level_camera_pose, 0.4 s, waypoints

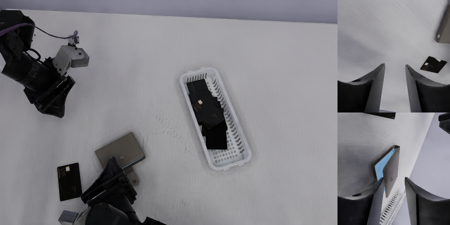R -127 707 149, -49 50 72, -28 -87 42, 39. L -268 672 296, 37 93 2, 59 -22 -78, 39. Camera 752, 0 92 38, 100 0 0
R468677287451550572472413542039 L433668324537593502559478422039

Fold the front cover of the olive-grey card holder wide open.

R467675289452551571471414542040 L431668321532595497558478421040
